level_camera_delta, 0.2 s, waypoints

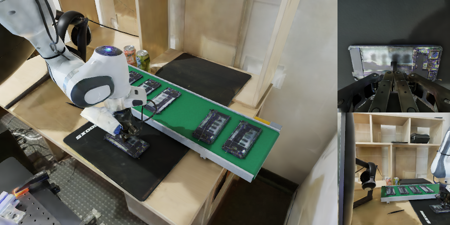R -164 624 556, -2 100 0, 80 1 -60, 0. Camera 646, -1 67 74, 100 1 0

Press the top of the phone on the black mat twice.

R504485504500500499500
